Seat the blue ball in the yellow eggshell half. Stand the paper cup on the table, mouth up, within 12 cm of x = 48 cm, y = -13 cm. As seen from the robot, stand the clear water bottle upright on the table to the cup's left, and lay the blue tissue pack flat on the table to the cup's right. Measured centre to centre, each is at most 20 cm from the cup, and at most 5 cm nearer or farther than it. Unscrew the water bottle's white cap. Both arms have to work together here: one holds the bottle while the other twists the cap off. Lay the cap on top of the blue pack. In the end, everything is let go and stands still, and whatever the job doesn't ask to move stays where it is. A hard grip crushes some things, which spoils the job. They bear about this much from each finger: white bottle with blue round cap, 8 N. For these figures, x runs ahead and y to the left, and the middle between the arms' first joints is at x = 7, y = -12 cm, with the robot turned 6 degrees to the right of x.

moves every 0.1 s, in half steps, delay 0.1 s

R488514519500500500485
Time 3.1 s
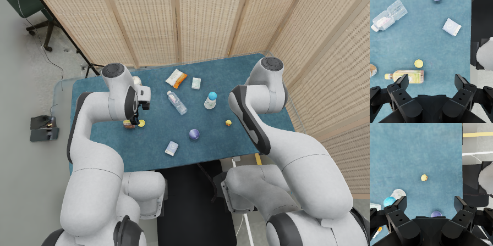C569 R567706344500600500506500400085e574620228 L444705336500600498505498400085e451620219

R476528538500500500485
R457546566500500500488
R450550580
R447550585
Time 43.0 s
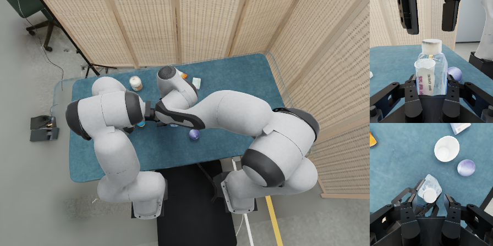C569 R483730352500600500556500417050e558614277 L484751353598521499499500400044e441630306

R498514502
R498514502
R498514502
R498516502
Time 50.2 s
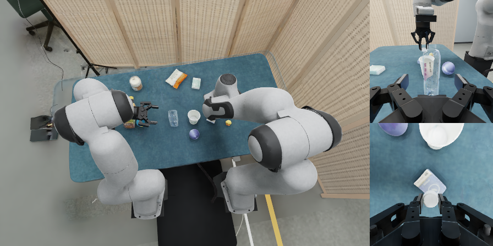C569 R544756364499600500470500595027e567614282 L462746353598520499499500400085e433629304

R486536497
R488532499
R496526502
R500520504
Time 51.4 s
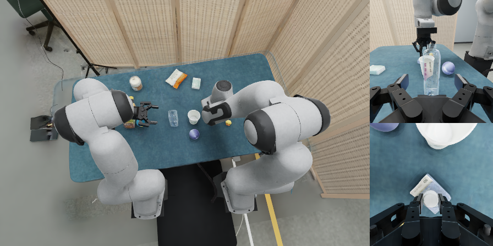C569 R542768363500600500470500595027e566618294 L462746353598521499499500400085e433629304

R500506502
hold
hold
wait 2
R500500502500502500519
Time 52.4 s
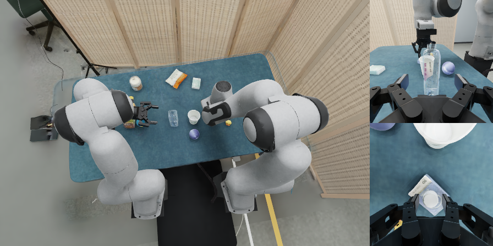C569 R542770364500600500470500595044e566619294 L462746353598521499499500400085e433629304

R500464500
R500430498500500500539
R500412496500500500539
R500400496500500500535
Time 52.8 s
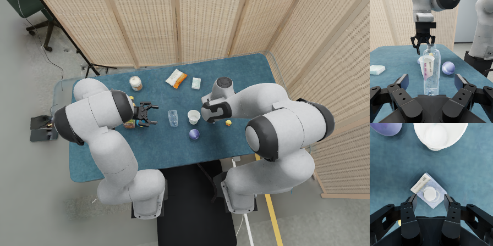C569 R542760364500600500470500595054e566616286 L462746353598521499499500400085e433629304

R501402494498500500527
R498424496498500500519
R498442498500500500510
R498478498
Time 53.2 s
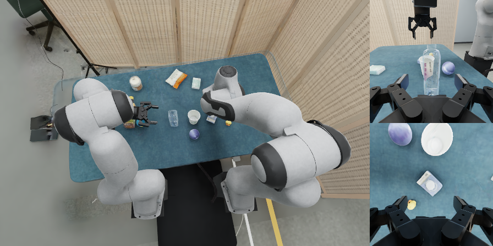C569 R542741364500600500470500595084e567612270 L462746353598521499499500400085e433629304

R500494496
R500504496
hold
hold
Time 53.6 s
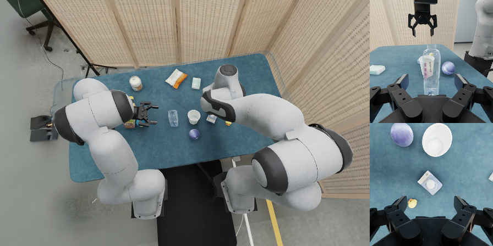C569 R542740364501600500470500595084e567612268 L462746353598521499499500400085e433629304

hold
hold
hold
hold
hold
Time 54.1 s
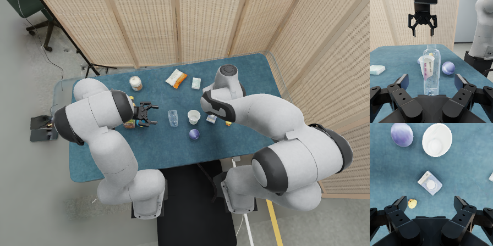C569 R542740364500600500470500595084e567612268 L462746353598521499499500400085e433629304

hold
hold
hold
hold
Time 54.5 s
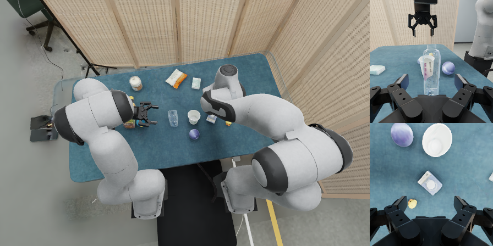C569 R542740364500600500470500595084e567612268 L462746353598521499499500400085e433629304

hold
hold
hold
hold
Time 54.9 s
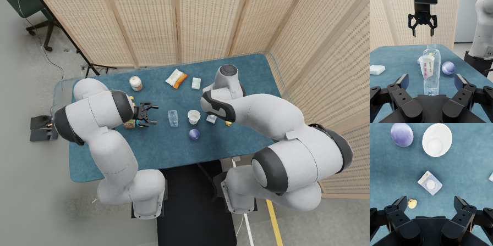C569 R542740364500600500470500595084e567612268 L462746353598521499499500400085e433629304

done
